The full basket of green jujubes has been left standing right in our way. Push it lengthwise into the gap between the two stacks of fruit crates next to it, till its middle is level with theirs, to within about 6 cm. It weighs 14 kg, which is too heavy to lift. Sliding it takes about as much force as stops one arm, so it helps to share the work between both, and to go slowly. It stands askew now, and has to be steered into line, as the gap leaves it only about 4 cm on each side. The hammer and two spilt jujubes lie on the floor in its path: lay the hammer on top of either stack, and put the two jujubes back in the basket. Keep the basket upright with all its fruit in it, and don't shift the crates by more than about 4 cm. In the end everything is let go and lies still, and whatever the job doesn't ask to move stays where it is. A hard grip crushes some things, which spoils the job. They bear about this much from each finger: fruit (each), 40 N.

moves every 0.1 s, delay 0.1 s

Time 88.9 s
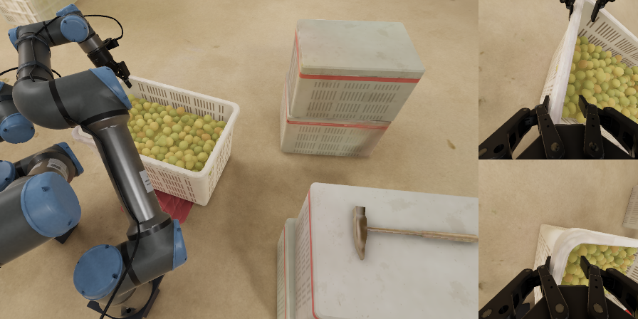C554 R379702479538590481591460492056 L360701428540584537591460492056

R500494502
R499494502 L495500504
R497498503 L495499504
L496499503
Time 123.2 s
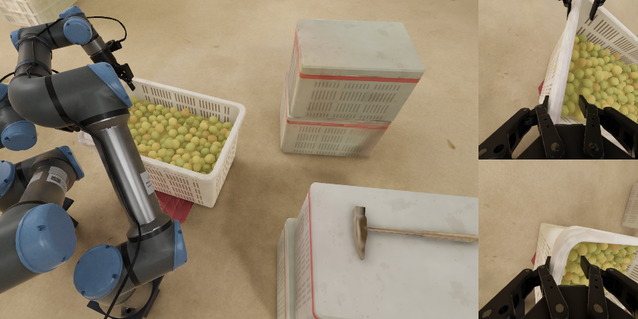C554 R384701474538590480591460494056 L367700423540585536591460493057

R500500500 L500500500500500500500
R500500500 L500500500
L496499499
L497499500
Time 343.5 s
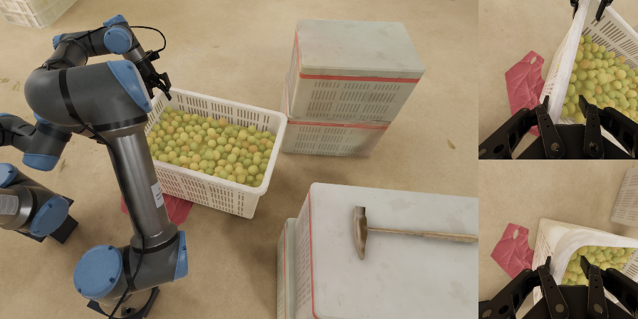C554 R422703461539588473592460500056 L405701409536586535592460501057

R508493499 L505494500
R507493499 L505494500
R507493499 L505494500
R507494499 L504495500
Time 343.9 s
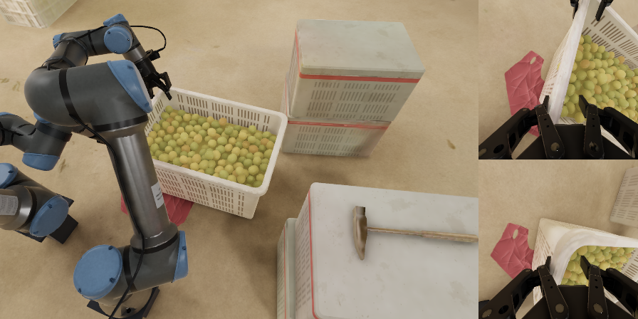C554 R423702461538588473592460500056 L406700409537586535592460501057

R507494499 L504496500
R507494499 L504496499
R507495499 L504496499
R507495499 L505496499
R507495499 L505497499
R507495499 L505497499
R507495499 L505496499
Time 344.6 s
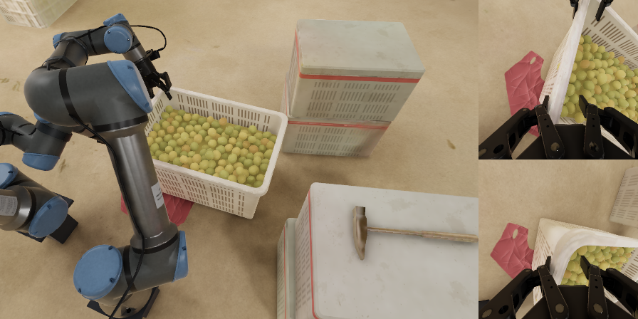C554 R423702461538588473592460500056 L406700409536586536592461502057

R507495498 L505497499
R507495498 L505496499
R507495498 L505497499
R507494499 L505496499
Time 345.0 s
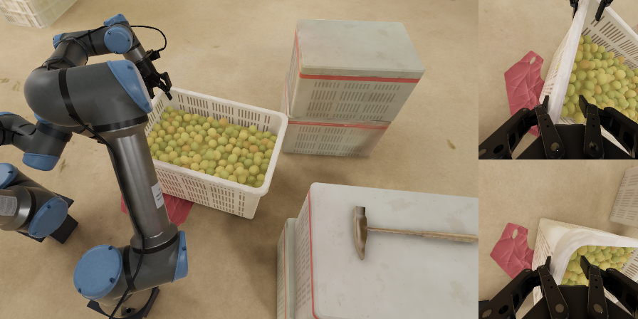C554 R423702461539588473592460500056 L406700409536586536592461501057

R500500500 L500500500500500500500
R500500500 L500500500
R498496503 L500498501
R495495507 L504497500
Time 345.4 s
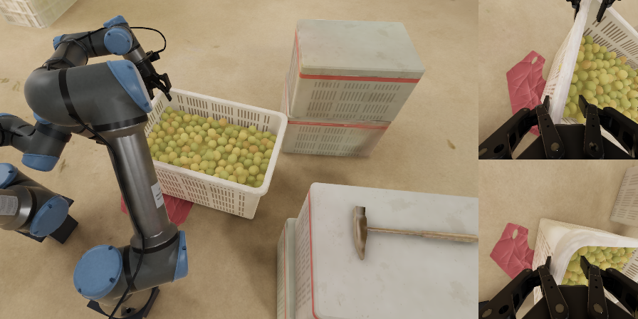C554 R423703461539588473592460500056 L405701409536586536592461502056

R496493507
R498498504
hold
hold
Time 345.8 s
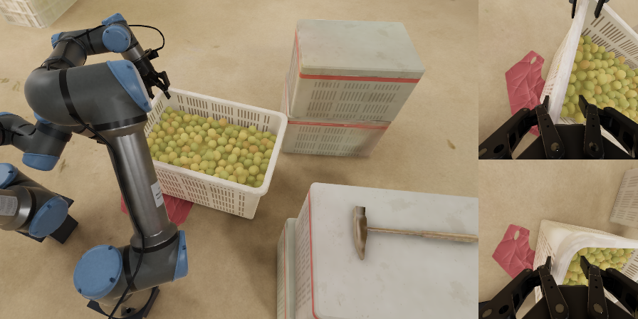C554 R421702462539588473591460500056 L406701409536586536592461502057

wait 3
R501500499 L500500500501501499500
R501500498 L500501499502502498500
R502500497
R502499496 L499502499
R503499496 L499502500
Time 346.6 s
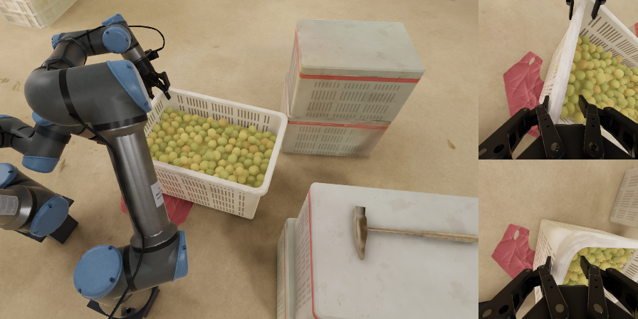C554 R422702462539588473591459500056 L406701409538585536591459499056

R503499496 L499503499
R504498498 L500502499
R504497499 L501501499
R504497499 L501499500
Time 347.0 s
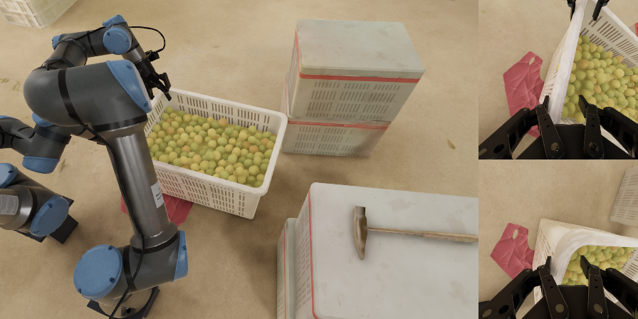C554 R422703461539588473591459500056 L406701409538585537591459499056

R504497499 L502498500
R505497499 L502498500
R506496499 L503498500
R507496499 L503498499
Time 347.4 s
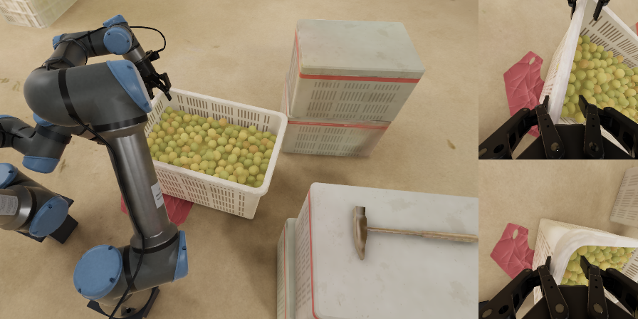C554 R423703461539588473592460500056 L406701409537585536592460500057

R507495499 L503497499
R507495499 L503496499
R507494499 L504496499
R508494498 L504496499
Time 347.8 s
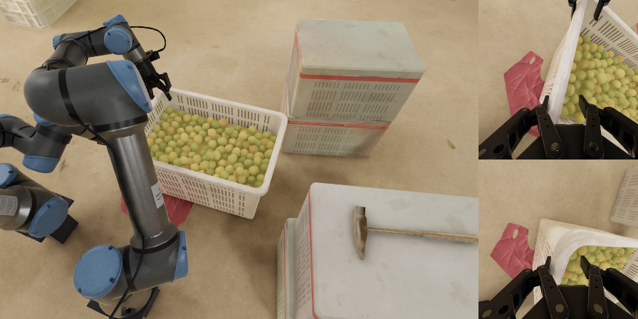C554 R423703461539588473592460500056 L406701409537585536592460500057

R500500500 L500500500500500500500
R500500500
R497505502 L496506501
R495504502 L495509501
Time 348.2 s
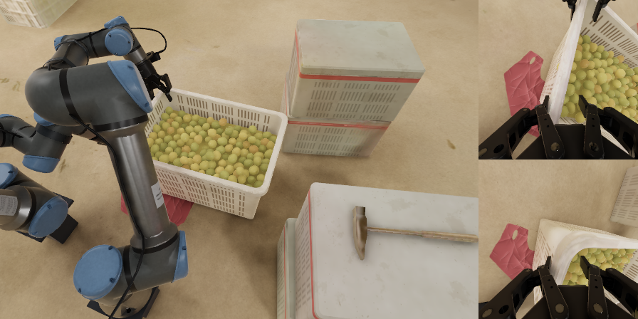C554 R423704461539588473591460500056 L406701409537586536592460500056

R497504501 L495509501
R498503501 L498504500
hold
hold
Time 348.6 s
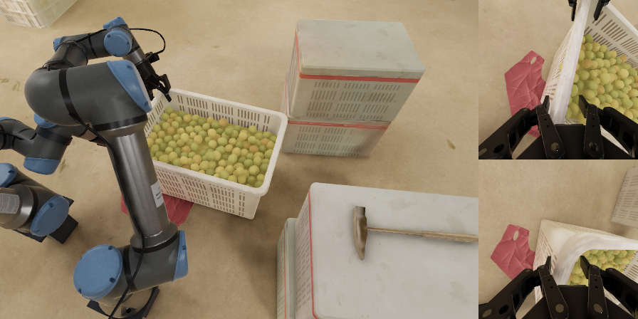C554 R422705461539588474591459500056 L405703409537585536592460500056

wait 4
R500499499
R501497499 L500499499500500499500
R501496498 L501498499
R501495498 L501497499
R501494498 L501498500
R501494498 L501497500
R502494498 L502497500
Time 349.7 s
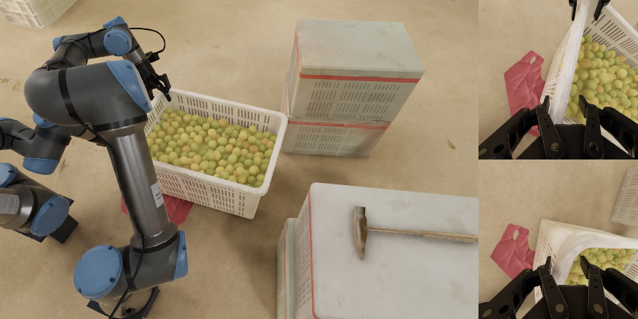C554 R422704461539588473591459500056 L405703409538585536591459500056

R502494498 L502497500
R503495498 L502497500
R503496498 L502498500
R504497499 L503498500
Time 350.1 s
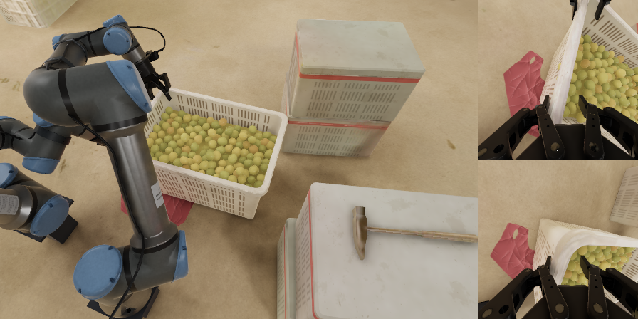C554 R422703460539588473591460500056 L405702409538585536591459500056

R504497499 L503498500
R505497499 L503497500
R506496499 L503497500
R506496499 L503497500
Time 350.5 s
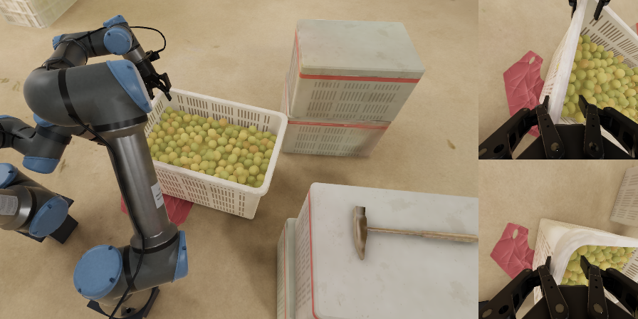C554 R423703460539588473592460500056 L406701408538585536591460500056

R507495498 L503497500
R507495498 L503496500
R507494498 L504496500
R507494498 L504495500
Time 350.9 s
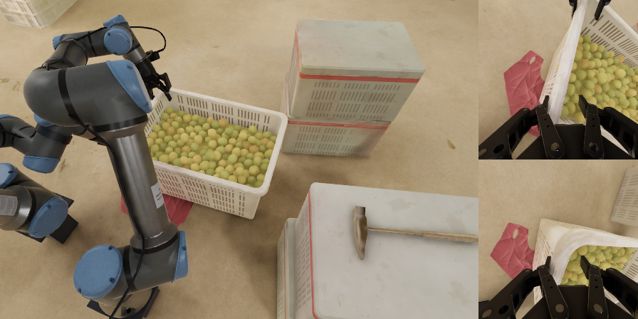C554 R423703460538588474592460500056 L406701408537586536592460500057

R508493498 L504495500
R508493498 L505495500
R508493498 L505495500
R508492498 L505494500
